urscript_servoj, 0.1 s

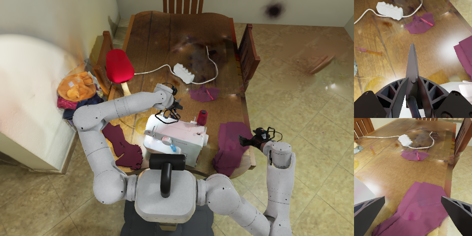R joints 42 39 -26 -119 42 50 47, 357 -413 267, 73 31 -61, 38 -92 -2, 89. L joints -16 -59 2 -101 -158 40 67, 486 -1 322, 45 -21 -87, -41 -91 0, 24. Camera -182 -26 1272, 53 0 -85, 5 -100 3
servoj([0.7368, 0.6811, -0.4615, -2.0779, 0.7395, 0.8786, 0.8116]) # right
rq_move(1) # right
servoj([-0.2876, -1.0317, 0.0371, -1.7541, -2.7624, 0.6968, 1.1727]) # left
rq_move(186) # left

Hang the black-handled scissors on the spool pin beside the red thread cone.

servoj([-0.3006, -1.0756, 0.0391, -1.7344, -2.7905, 0.6722, 1.2012]) # left
rq_move(255) # left
